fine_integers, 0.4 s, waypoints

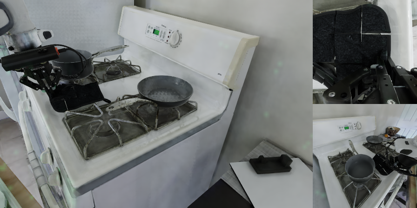R 316 183 58, 15 -7 -99, -89 42 -17, 9. Camera 68 -461 420, 68 50 -55, 62 -78 6
31575,18287,5773,-16347,25650,-2200,931

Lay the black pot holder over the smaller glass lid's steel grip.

31564,18323,5740,-16355,25652,-2150,2959
